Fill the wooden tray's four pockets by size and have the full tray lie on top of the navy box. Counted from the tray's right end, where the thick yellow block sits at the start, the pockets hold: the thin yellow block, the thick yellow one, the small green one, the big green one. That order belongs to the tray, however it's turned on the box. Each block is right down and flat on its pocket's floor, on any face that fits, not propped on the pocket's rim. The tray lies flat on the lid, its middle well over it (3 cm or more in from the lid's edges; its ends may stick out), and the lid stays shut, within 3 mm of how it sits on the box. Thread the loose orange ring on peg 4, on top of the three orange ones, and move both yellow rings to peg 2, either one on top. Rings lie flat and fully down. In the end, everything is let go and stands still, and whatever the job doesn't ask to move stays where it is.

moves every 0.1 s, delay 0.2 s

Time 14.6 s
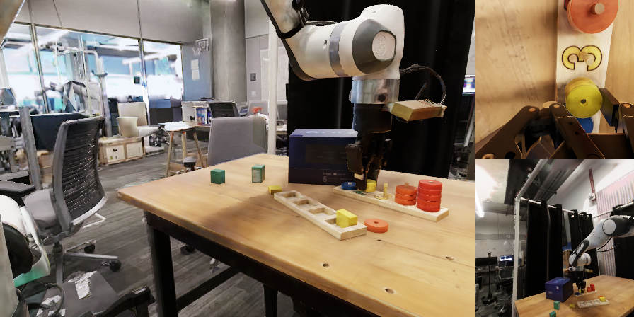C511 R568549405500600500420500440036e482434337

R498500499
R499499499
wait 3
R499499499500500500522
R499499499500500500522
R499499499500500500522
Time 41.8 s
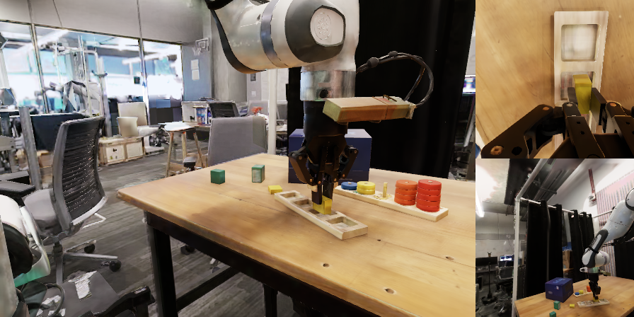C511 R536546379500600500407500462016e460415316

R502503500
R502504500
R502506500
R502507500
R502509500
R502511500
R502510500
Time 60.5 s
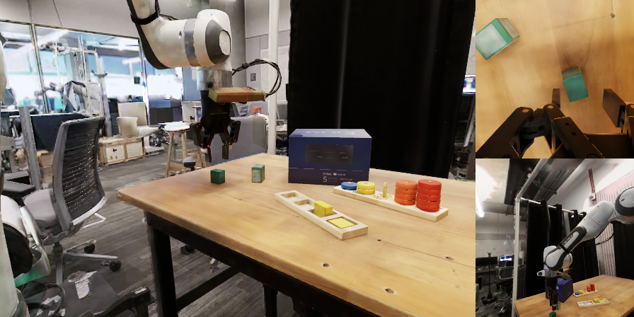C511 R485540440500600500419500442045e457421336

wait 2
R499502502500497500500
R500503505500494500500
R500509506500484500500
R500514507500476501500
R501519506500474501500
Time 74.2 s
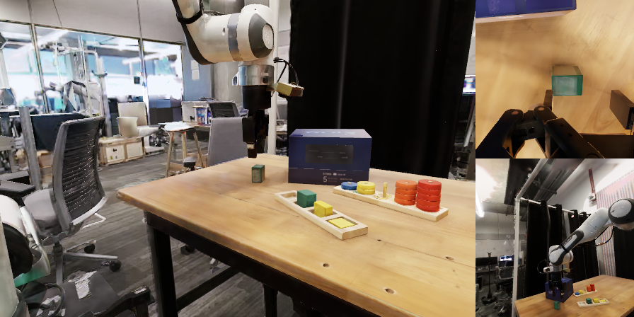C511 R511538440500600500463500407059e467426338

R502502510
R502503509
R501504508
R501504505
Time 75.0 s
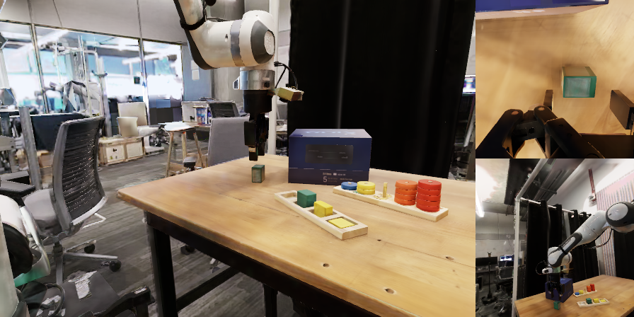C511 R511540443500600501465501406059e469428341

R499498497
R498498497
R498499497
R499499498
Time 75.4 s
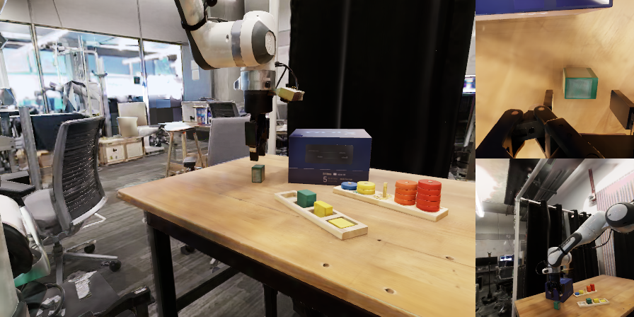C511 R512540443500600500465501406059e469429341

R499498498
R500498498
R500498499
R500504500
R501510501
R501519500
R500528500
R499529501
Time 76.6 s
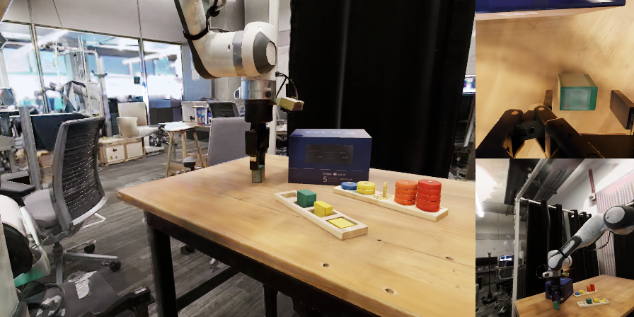C511 R511546442499600498466497406059e471431343

R500506504503501499500
R500506504503501499500
R500506504
R499506502
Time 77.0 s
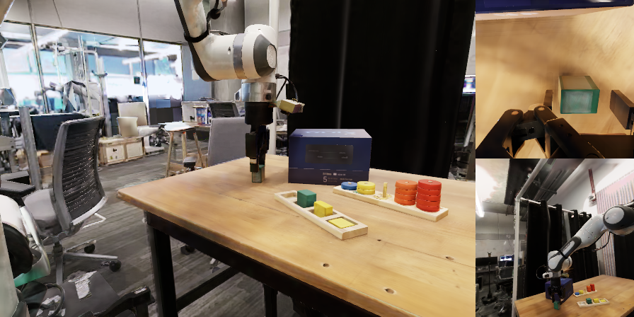C511 R512547442499600498466498406059e471431343

R499505501
R500503500
hold
hold
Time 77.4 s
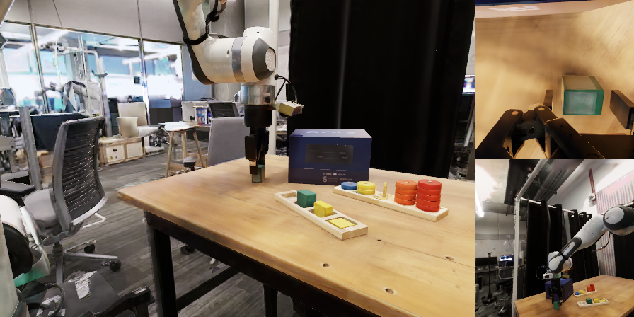C511 R511549443500600500466500406059e471431343

hold
hold
R501499500500500500460
R501499500500500500460
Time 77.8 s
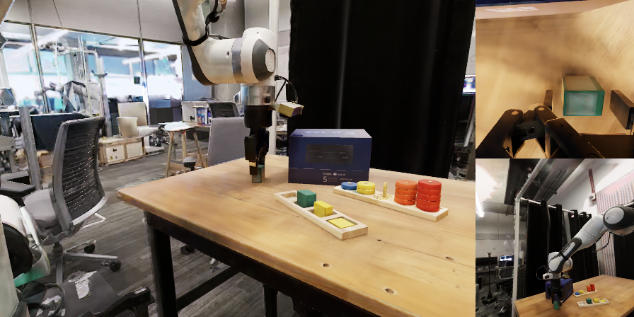C511 R511549443500600500465500406059e471431343

R500499500500500500460
R500499500500500500460
R500499500500500500462
R500499500500500500463
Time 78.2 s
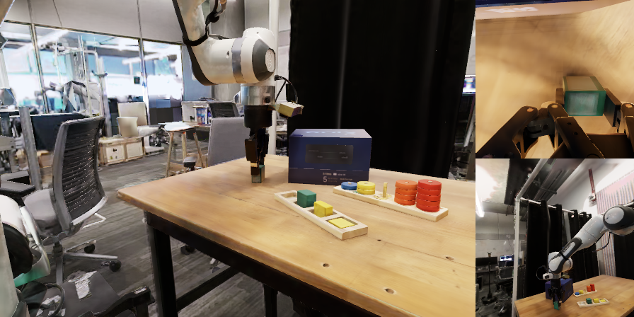C511 R511549443500600500465500406038e471431343

R500499500500500500463
R500499500500500500463
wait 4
R500494500
R500489500
R500473500500501500490
R500458498499503501490
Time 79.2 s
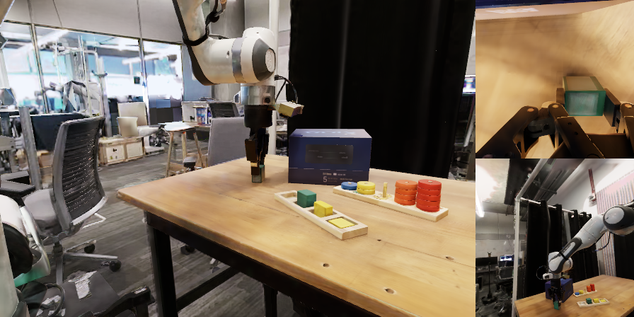C511 R512549443500600500465500406038e471431343

R500440492499511501490
R500427486499519502490
R501427474499525503490
R503433463499528503490
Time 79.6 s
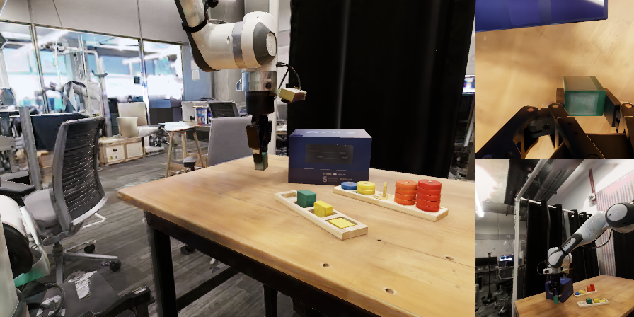C511 R514538443502600501460502408038e469428340

R508454448499529503490
R511474436499530504490
R513492424499531504490
R513502418500533504490
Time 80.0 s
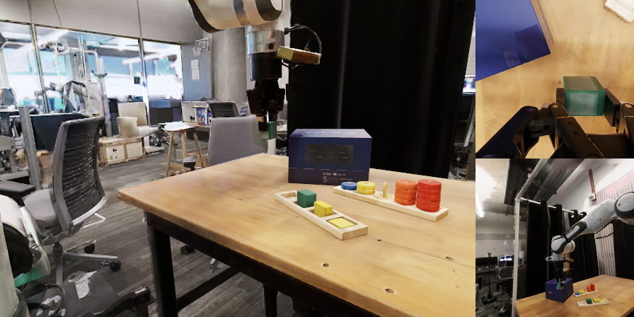C511 R519519434503600501436503423038e463421331

R510517426501531503490
R507530437502529502490
R500545456502521502490
R496555471502514502490
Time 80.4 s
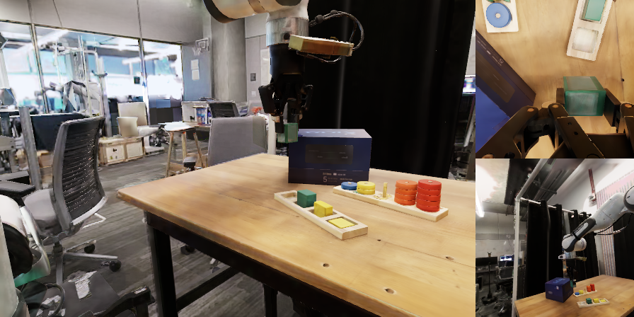C511 R527520412502600498415500447038e458416322

R493551485502508502490
R493545494502504502490
R495533499502502502490
R497525501
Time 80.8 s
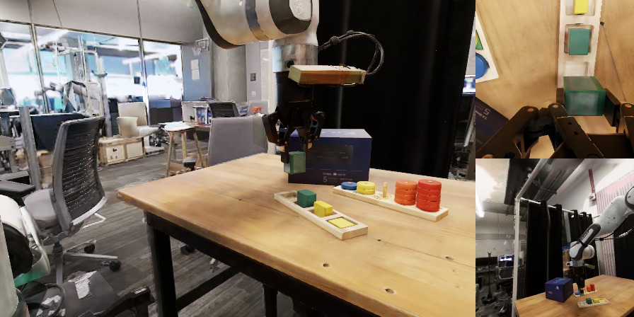C511 R528534402501600498408500460038e459416320

R499518502
R499514502
R499511502
R499509501
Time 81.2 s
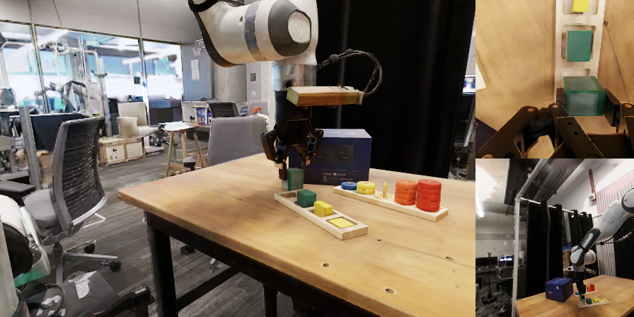C511 R527542402500600499408500461038e461417322

R499507501
R499506501
R500505500
R500504500
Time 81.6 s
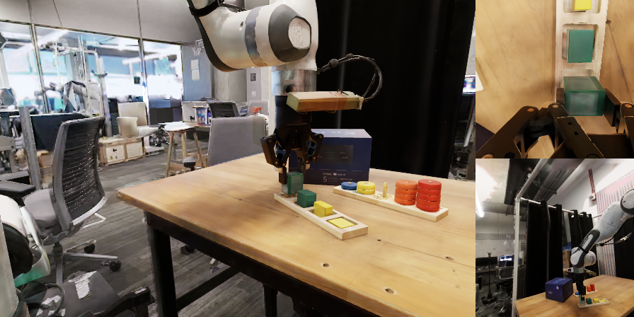C511 R527544402500600499408500461038e462418323

R499504500
R499504500
R499503501
R499503501
R499502501
R499501501
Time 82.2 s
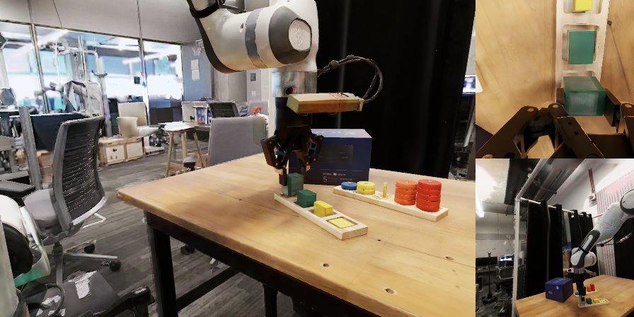C511 R527545402500600499408500461038e462418323

R498500501
R498499502
R499499501
hold
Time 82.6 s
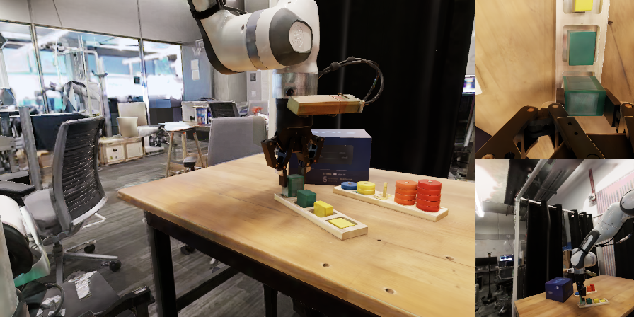C511 R527545402500600500408500462038e463418323

hold
hold
hold
hold
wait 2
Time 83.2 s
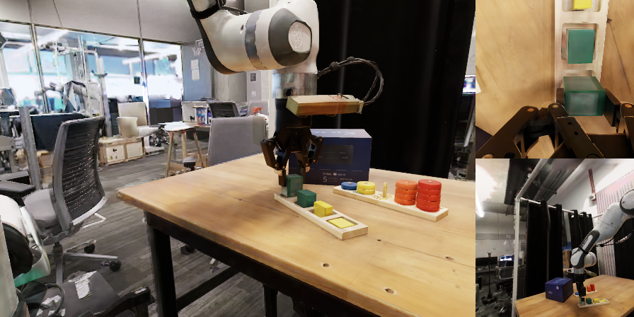C511 R527545402499600500408499462038e463418323

hold
hold
R500499501
hold
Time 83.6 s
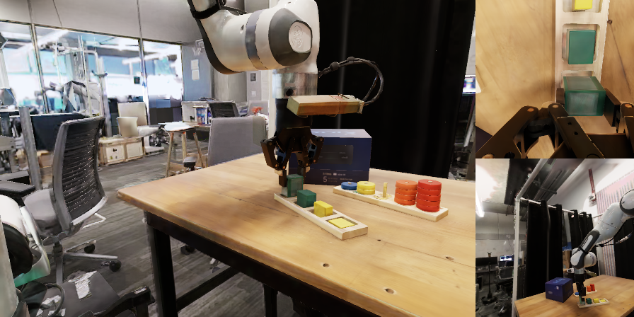C511 R527545402499600500408499461038e463418323

R500500501
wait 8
R501500501
hold
hold
hold
hold
hold
hold
R500502500
R500503500
R500504500
R500505500
R500505500
R500506500
R501506500
R501508500
R501509500
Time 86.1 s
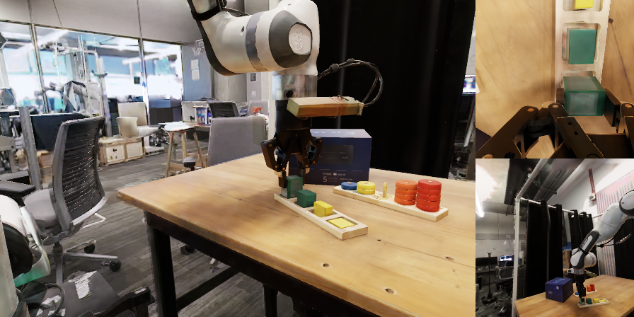C511 R527546402499600500408499461038e463418324

R501507500
R501505499
R501503499
R501502499
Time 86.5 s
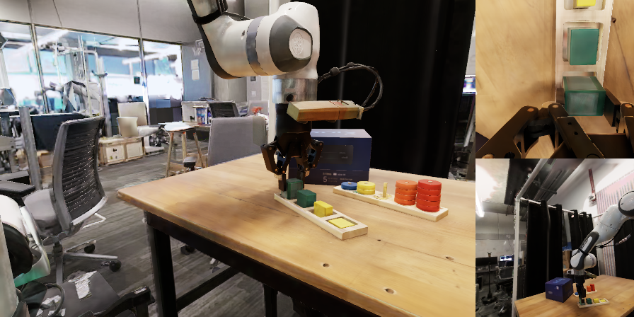C511 R527548402499600500408499461038e464419324

R501502499
R501502499
R501502499
R500502499
hold
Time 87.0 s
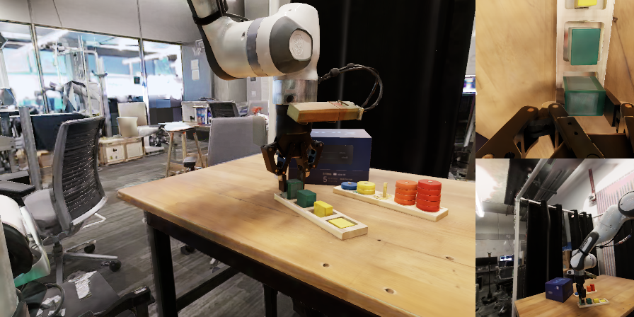C511 R527548402499600500408499461038e464419324

hold
hold
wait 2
R500499498500501499537
R500499499500501499537
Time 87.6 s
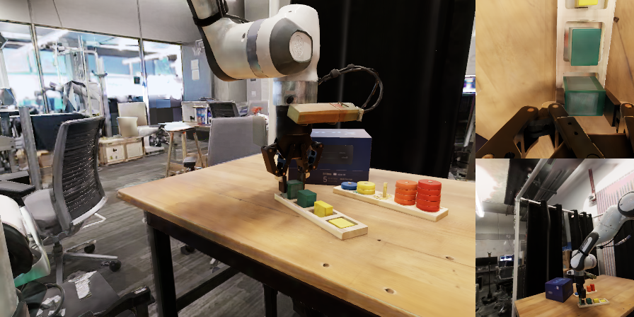C511 R527549402499600500408499461038e465419325

R500499499500501499537
R499499499500500500531
R499498499500500500522
R499498499500500500514
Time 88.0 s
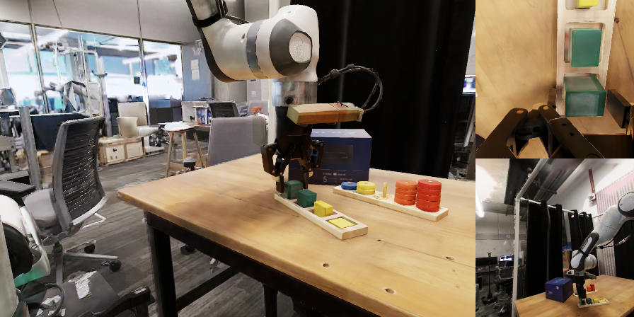C511 R527549402500600500408500462056e464419325

R499498499500500500506
R499498499
R499498499
hold
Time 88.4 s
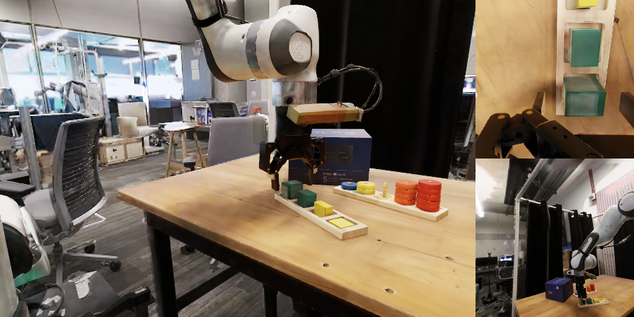C511 R527549402500600500408500462075e464419325

hold
hold
hold
hold
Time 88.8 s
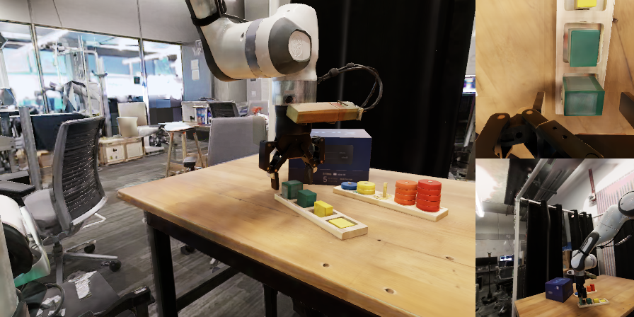C511 R527548402500600500408500462075e464419324

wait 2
R500496500
R500491500
R501479497
R502469493
R506468481
R511471470
R513484462
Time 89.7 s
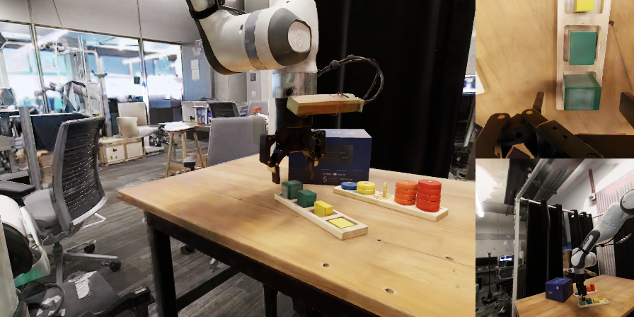C511 R528544401501600500407501462075e462417322

R514496457
R508506466500499503500
R503511478500499503500
R499509492
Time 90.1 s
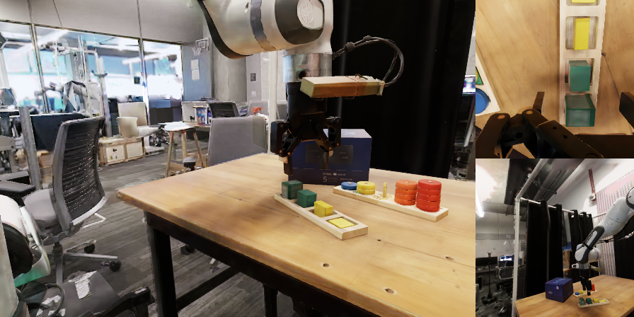C511 R533538391502600499407502463075e458415317

R499505499502498502500
R500502502502498501500
R501502503503498501500
R501501503503498501500
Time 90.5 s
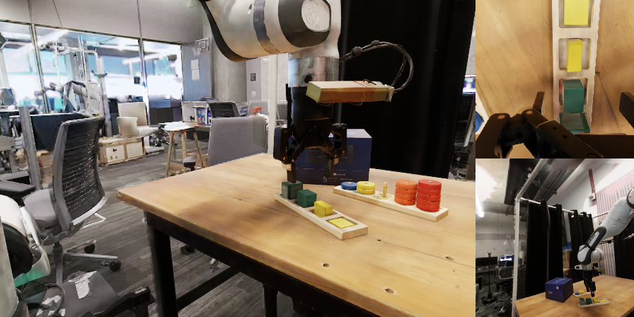C511 R533540386501600498407500463075e458415316

R501501503503498501500
R502501502
R501501502
R500501502
